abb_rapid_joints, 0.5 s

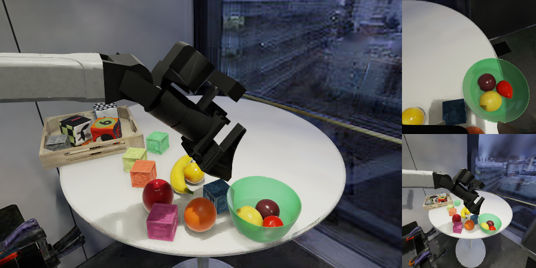R joints -22 118 112 -36 1 1, 505 -203 151, 68 -28 -68, -39 -92 0, 74. Camera 182 -478 455, 62 62 -48, 70 -71 0
MoveAbsJ [-21.6,118.2,112.1,-36.5,1.0,0.8], vmax, fine, tool0;
g_MoveTo 74.0;

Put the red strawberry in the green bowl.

MoveAbsJ [-19.0,118.3,104.4,-36.3,-2.7,-3.6], vmax, fine, tool0;
g_MoveTo 73.8;
